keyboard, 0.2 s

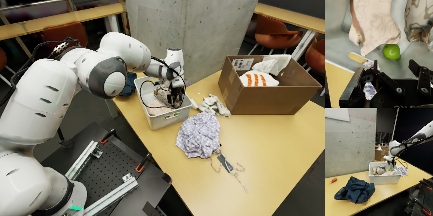R 92 718 678, 9 99 -15, 63 6 77, 76. Camera 866, 0 75 66, 100 0 0

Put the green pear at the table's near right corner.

> d3 f26 s3
